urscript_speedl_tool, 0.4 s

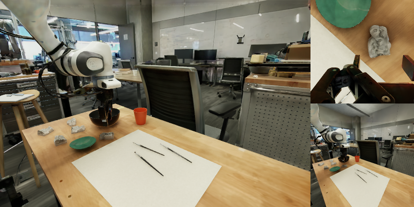R -231 302 660, -3 100 -2, -5 2 100, 65. Camera 387, -1 31 95, 100 2 0

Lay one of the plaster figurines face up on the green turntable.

speedl(in_tool([-0.001, 0.001, 0.000, 0.00, 0.00, 0.00]), a=5)
rq_move(57)
